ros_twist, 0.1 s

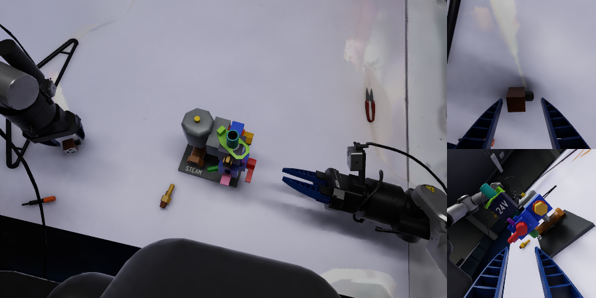R 345 -115 125, 8 100 4, 70 -3 -71, 39. L 346 445 39, 0 0 -100, 51 -86 1, 58. Camera 127 -17 776, 36 8 -93, 22 -98 0

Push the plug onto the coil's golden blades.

right_twist: {linear: {x: 0.000, y: 0.000, z: 0.000}, angular: {x: 0.00, y: 0.00, z: 0.00}}
right_gripper: {position: 0.040}
left_twist: {linear: {x: -0.004, y: 0.000, z: -0.061}, angular: {x: 0.00, y: 0.00, z: 0.00}}
left_gripper: {position: 0.059}
